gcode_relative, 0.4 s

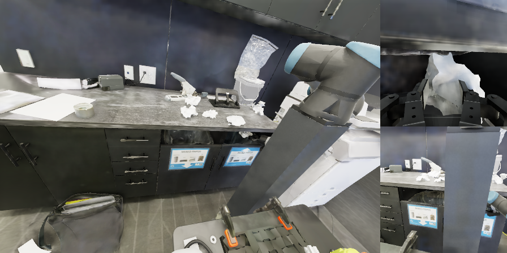R 425 -164 -139, 86 43 -27, -44 90 2, 38. Camera -331 623 431, 80 -27 -53, -21 -96 18

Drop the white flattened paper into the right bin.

G91 G1 X-7.5 Y-3.1 Z5.9 A-0.2 B0.1 C0.0 S84.6
